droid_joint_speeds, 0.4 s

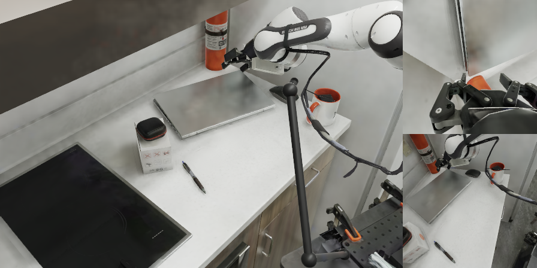R joints -27 70 36 -68 -8 161 -4, 882 -6 45, 56 33 -76, 5 90 43, 83. Camera -166 723 812, 66 -38 -65, -50 -87 0

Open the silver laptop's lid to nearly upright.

[0.01, 0.05, 0.01, 0.05, 0.05, -0.01, 0.02, 0.00]
